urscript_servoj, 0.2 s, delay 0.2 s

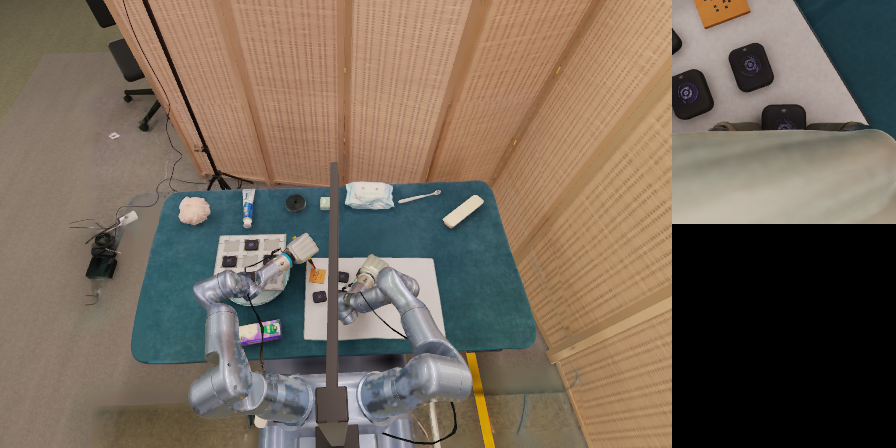R joints 88 -114 13 -68 33 87 -28, 438 -114 40, 26 42 -87, 86 -52 0, 39, tips -19 94 120, -35 124 144, -32 80 87, -47 77 77, -62 78 66. L joints -70 -97 18 -54 66 52 17, 512 95 65, 22 1 -97, 54 -84 12, 12, tips -2 96 110, 17 114 139, 24 77 98, 36 78 78, 52 78 69. Camera -129 -8 1287, 53 -1 -85, -3 -100 -1
servoj([1.5408, -1.9893, 0.2342, -1.1860, 0.5790, 1.5113, -0.4857]) # right
rq_move(159) # right
set_thumb([-0.019, 0.094, 0.120]) # right
set_index([-0.035, 0.124, 0.144]) # right
set_middle([-0.032, 0.080, 0.087]) # right
set_ring([-0.047, 0.077, 0.077]) # right
set_little([-0.062, 0.078, 0.066]) # right
servoj([-1.2251, -1.7006, 0.3088, -0.9396, 1.1530, 0.9100, 0.3036]) # left
rq_move(223) # left
set_thumb([-0.002, 0.096, 0.110]) # left
set_index([0.017, 0.114, 0.139]) # left
set_middle([0.024, 0.077, 0.098]) # left
set_ring([0.036, 0.078, 0.078]) # left
set_little([0.052, 0.078, 0.069]) # left

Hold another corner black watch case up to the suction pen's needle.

servoj([1.5359, -2.0829, 0.2309, -1.0340, 0.5773, 1.4597, -0.5300]) # right
rq_move(105) # right
set_thumb([-0.020, 0.093, 0.121]) # right
set_index([-0.035, 0.125, 0.144]) # right
servoj([-1.1887, -1.7712, 0.3217, -0.8570, 1.1662, 0.9139, 0.2976]) # left
rq_move(255) # left
set_thumb([-0.002, 0.096, 0.111]) # left
set_index([0.017, 0.113, 0.139]) # left
